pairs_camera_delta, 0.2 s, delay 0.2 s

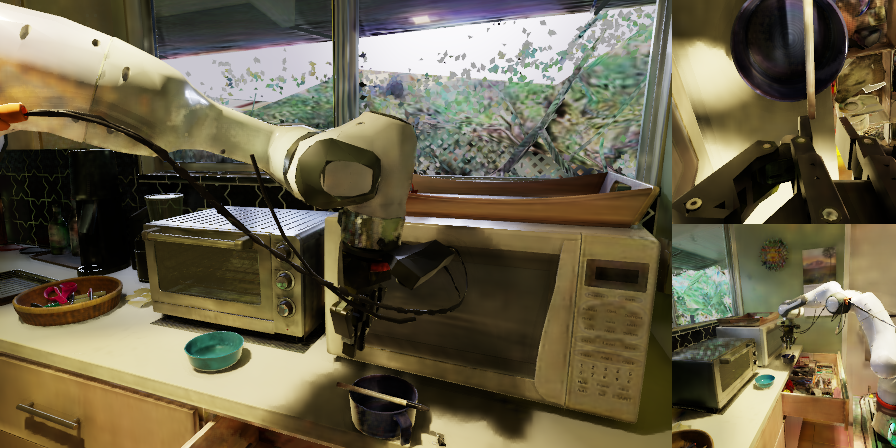R 29 188 658, -12 96 26, -54 16 -83, 24. Camera 438, -1 -98 -19

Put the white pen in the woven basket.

position x=+31 y=+14 z=-5 rotation rx=+2.0 ry=-1.3 rz=+0.8 grip=-1
